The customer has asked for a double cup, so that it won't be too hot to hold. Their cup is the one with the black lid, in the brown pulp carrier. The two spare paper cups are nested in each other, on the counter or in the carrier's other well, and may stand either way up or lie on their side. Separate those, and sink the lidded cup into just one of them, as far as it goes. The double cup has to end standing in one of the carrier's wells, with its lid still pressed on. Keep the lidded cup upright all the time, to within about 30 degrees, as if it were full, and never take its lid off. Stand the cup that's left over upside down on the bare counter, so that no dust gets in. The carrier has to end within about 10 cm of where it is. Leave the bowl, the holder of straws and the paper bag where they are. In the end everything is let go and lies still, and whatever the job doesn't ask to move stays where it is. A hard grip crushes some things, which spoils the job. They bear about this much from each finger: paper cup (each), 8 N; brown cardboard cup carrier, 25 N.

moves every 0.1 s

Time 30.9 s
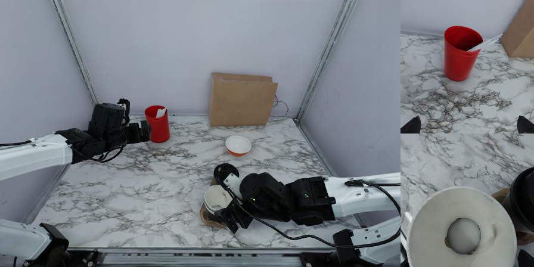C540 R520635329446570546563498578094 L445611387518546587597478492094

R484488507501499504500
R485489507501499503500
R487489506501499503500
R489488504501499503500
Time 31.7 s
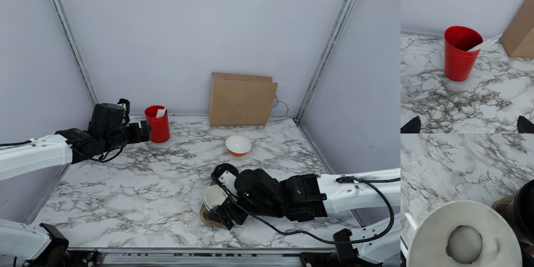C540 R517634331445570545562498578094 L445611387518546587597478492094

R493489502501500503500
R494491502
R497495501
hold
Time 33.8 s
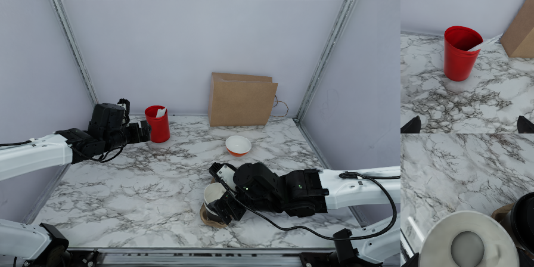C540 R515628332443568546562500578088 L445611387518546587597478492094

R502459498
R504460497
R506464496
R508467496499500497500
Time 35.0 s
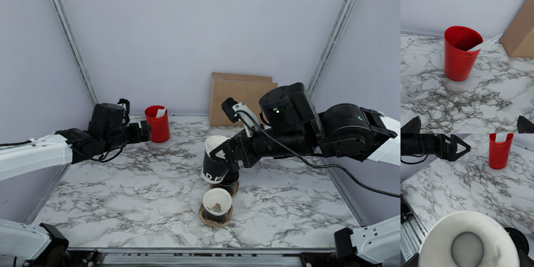C540 R514584338432558545565520573088 L445611387518546587597478492094

R486494514477504528500
R483498514478504532500
R482500514478504535500
R481496514479504538500
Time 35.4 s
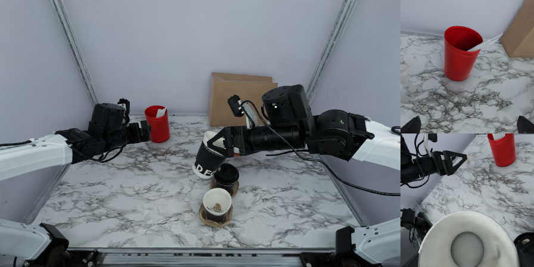C540 R512588346423550540563549560088 L445611387518546587597478492094

R481490515480504540500
R481488516481505540500
R482486517482505541500 L497485496504503495500
R483485518482505541500 L494470492507507490500
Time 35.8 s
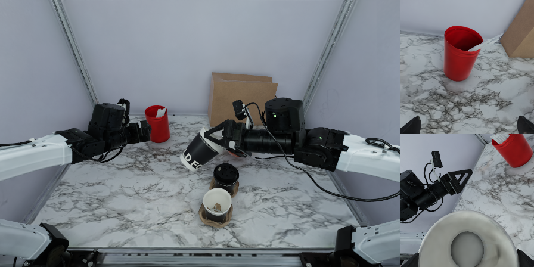C540 R509589352413530540547577543088 L444610386519546587597477491094

R483488520482505541500 L495444485513511484500
R484491522481505540500 L498422481518514479500
R485493522481505540500 L512413476520517477500
R487491521481506540500 L523413474520519476500
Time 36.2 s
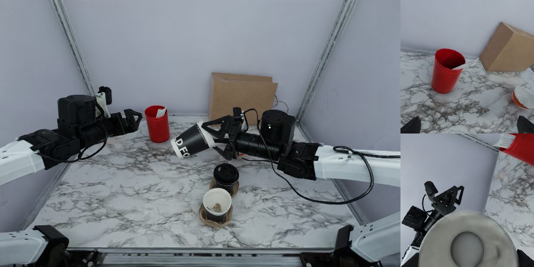C540 R504591359410510543522595524088 L443592380535529589590463477094

R490489521482506541500 L539433469521520474500
R492488522482507541500 L549448464524521471500
R495489523482508541500 L559477457525522469500
R496491523481509540500 L560501454524520469500
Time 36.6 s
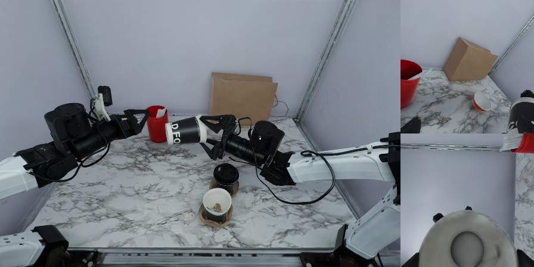C540 R500593367414490550491599505088 L458586369557504582572450452094

R498491520483508538500 L553506460524516470500
R499491517484507535500 L544498464524512469500
R500488512488506530500 L527481473523507470500
R499484506491504526500 L518473476522505471500
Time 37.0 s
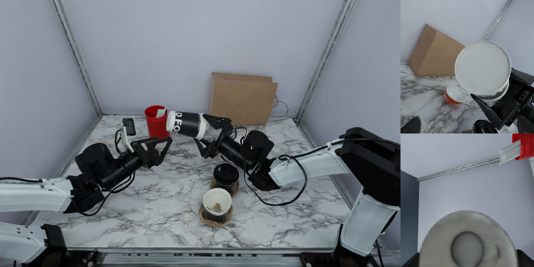C540 R499596375424478561466594492088 L475599360569487571556446436094

R499481501495502520500 L506466482518503475500
R499483498497500514500 L496462489514500480500
R498488496499500509500 L489463493510499485500
R496492495499499506500 L491473494507499489500
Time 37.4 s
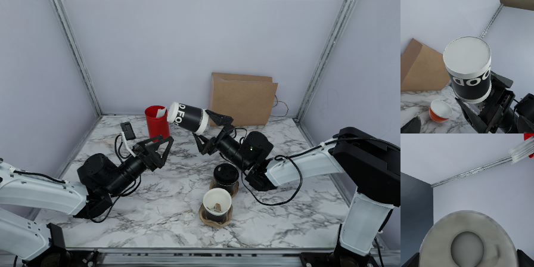C540 R500592376428472563456589490088 L476594358566470568547446430094

R496495495499499505500 L494483495504500493500
R495496494500498504500 L495487496503500495500
R495497495500498503500 L497491497502500496500
R497499497 L498495497
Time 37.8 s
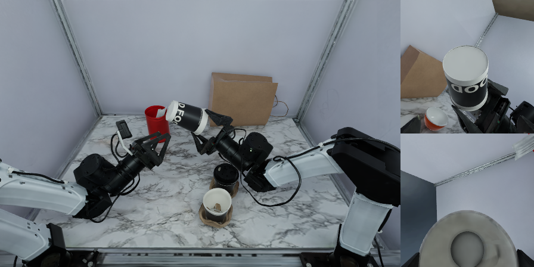C540 R499591375428469563453588489088 L475591357564464568545446429094

R499499499 L500498498
R500500499
hold
hold
L501502501
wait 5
L509498510
L517495519499501501500
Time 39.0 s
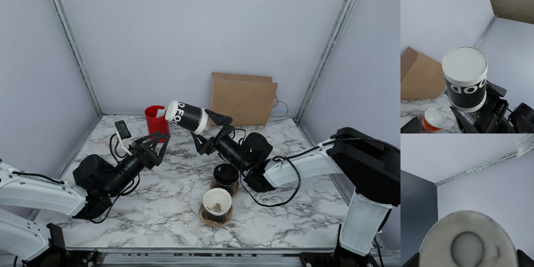C540 R499591374428469562452587489088 L475590357564463567544446429094

L525491527
L528487529
L525489527
L519493520499502501500
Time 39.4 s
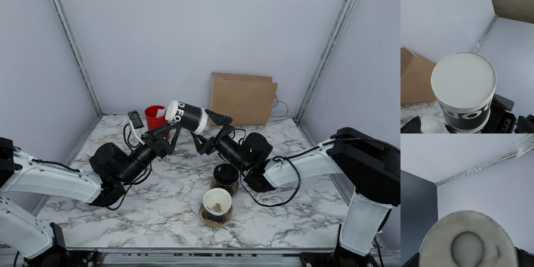C540 R499591374428469562452587489088 L483587364564463567543445428094

L516495517
L513495516
L513494515
L512495514
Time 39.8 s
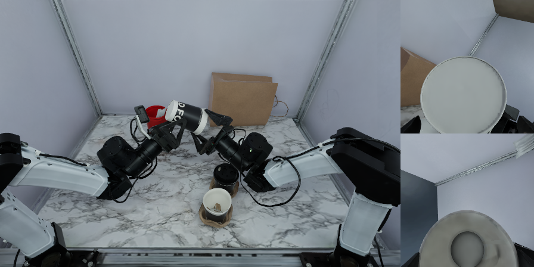C540 R499591374428469562452587489088 L486585367565464567543445429094

L511496513
L510496512
L509495513
L509496513
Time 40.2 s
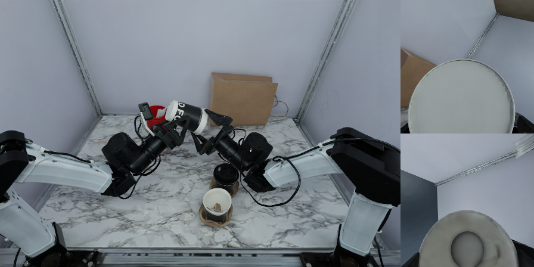C540 R499591374428469562452587489088 L488584369565464567543445429094

L507496511
L505498509
L504498507
L503498506
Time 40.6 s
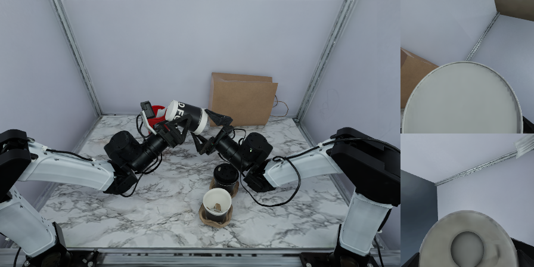C540 R499591374428469562452587489088 L489584370565464567543444429094

L503497506
L503498506
L502498506
L501500503
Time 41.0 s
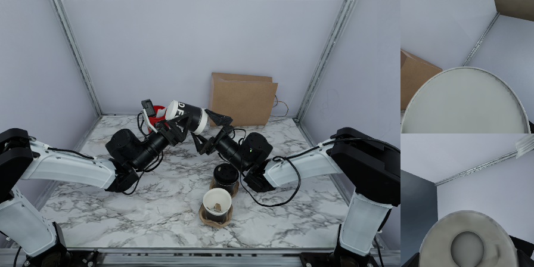C540 R499591374428469562452587489088 L490584372565464567543445428094

hold
hold
hold
hold
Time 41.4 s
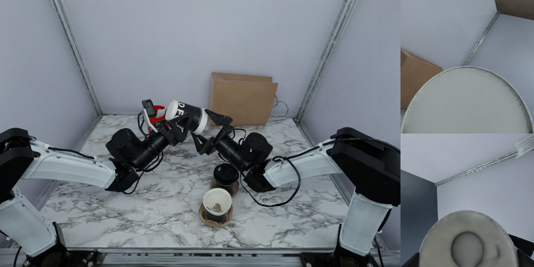C540 R499591374428469562452587489088 L490584372566465567543445428094

L500499500501500500474
L500499500501500500474
L500499500500500500482
hold
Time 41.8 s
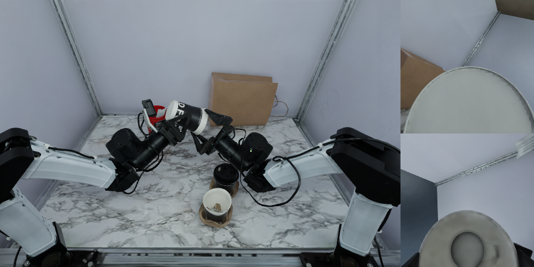C540 R499591374428469562453587490088 L490584372566465567543445429070

hold
hold
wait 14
R500500501500500500506
R500500501500500500506
